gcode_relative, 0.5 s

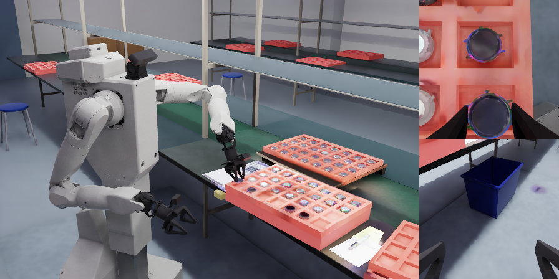R 453 -242 48, 95 1 -33, 1 -100 0, 89. L 537 133 114, 43 -23 -87, -45 -89 1, 42. Base. Camera 1086 -1549 952, -36 87 -34, 92 38 0

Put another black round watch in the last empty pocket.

T2 G91 G1 X2.4 Y2.7 Z-3.0 A0.5 B-0.4 C0.0 S34.4
